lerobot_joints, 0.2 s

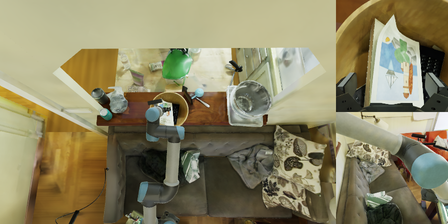R joints -153 -49 23 -86 -97 -15, 677 466 907, 38 6 -92, 61 -77 21, 85. Camera 368 226 2268, 23 14 -96, 51 -86 0
{"j1.pos": -152.7, "j2.pos": -48.9, "j3.pos": 22.9, "j4.pos": -85.5, "j5.pos": -97.3, "j6.pos": -14.6, "grip.pos": 100}

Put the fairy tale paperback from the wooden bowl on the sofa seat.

{"j1.pos": -152.8, "j2.pos": -46.4, "j3.pos": 19.9, "j4.pos": -83.0, "j5.pos": -97.5, "j6.pos": -14.2, "grip.pos": 100}
